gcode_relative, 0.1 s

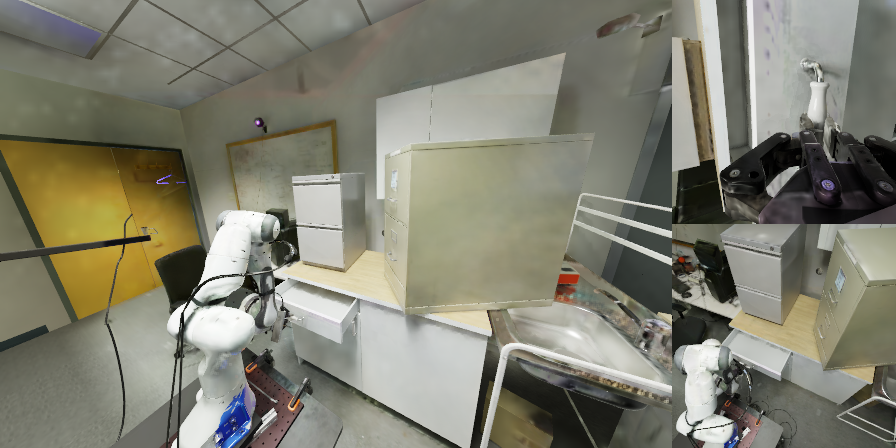R 418 183 -84, 89 1 -46, -46 -3 -89, 12. Camera -168 -561 658, 80 55 -24, 55 -83 -6

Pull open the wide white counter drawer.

G91 G1 X0.0 Y0.0 Z0.0 A0.0 B0.0 C0.0 S0.0
